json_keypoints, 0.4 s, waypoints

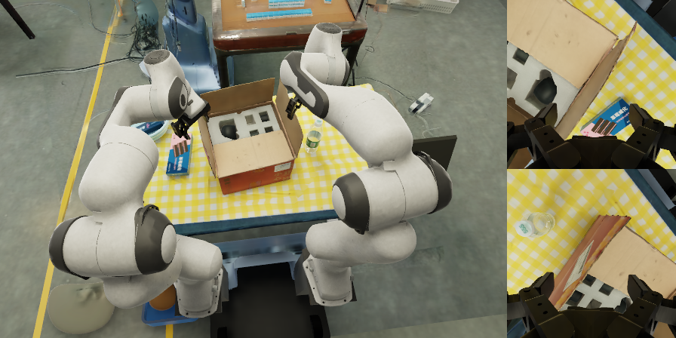R 480 -165 364, -3 14 -99, -68 72 12, 85. L 435 201 358, 2 -13 -99, -69 72 -11, 85. Camera -194 36 1192, 48 -2 -88, -8 -100 -1
{"right": {"points": [483.2, -181.7, 482.9, 515.4, -203.2, 357.8, 444.0, -127.3, 370.5]}, "left": {"points": [432.0, 217.1, 477.3, 399.0, 238.9, 352.4, 470.8, 163.5, 364.3]}}

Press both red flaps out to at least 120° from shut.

{"right": {"points": [509.8, -215.0, 420.1, 535.6, -216.9, 294.9, 472.5, -157.2, 312.3]}, "left": {"points": [422.7, 240.8, 421.9, 396.3, 242.1, 296.8, 459.2, 182.7, 314.1]}}
